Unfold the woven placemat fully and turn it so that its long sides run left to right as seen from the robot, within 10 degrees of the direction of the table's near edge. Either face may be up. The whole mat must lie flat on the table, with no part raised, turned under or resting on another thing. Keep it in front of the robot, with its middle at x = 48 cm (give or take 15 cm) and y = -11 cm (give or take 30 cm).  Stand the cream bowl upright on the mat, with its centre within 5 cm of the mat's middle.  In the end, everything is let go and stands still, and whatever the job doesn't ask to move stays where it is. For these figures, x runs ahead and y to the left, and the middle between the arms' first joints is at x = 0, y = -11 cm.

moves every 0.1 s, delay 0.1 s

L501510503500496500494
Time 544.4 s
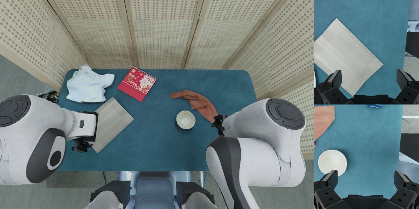C569 R563646269501600499499499400085e560563150 L435645271503600503503503400085e436563151

L501520505500491500494
L503538510499485501483
L504548514499480501487
L505557517499477501475
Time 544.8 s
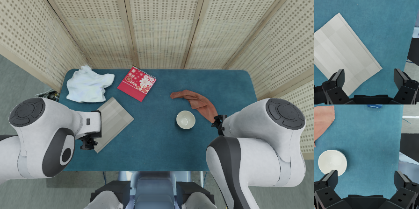C569 R563646269501600499499499400085e560563150 L436658274501600502524502403067e437560159

L504560517499475500484
L504561517499475500471
L505560518499476501480
L505559516500480501479
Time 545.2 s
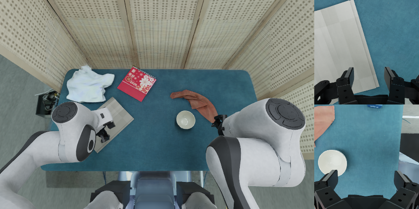C569 R563646269501600499499499400085e560563150 L438687281500600500561500421038e438556185

L503557514500484500489
L501551511500489500487
L501547509500493501495
L502533507500497501500
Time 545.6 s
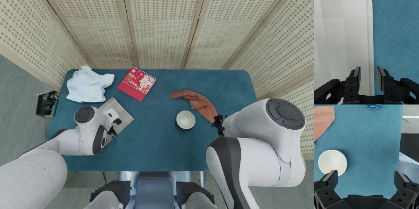C569 R563646269501600499499499400085e560563150 L439706284500600500572500430024e437557206

L500524504
L498509503
L499503502
hold
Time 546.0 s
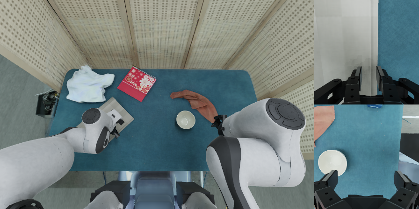C569 R563646269501600499499499400085e560563150 L439712285500600500572500431024e435560216

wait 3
L499502499
L498505498
L497506497
L497507498
L497507499500501500500
